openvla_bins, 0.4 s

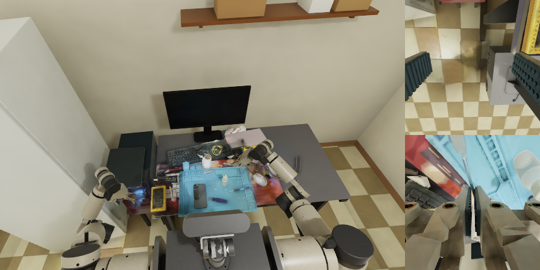R 200 181 1287, -40 42 81, -47 67 -58, 3. L -415 374 1132, 7 66 74, 99 -10 0, 76. Camera 1206, -3 -66 -75

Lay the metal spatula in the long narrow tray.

111 134 96 128 123 116 0 128 128 128 128 128 128 255
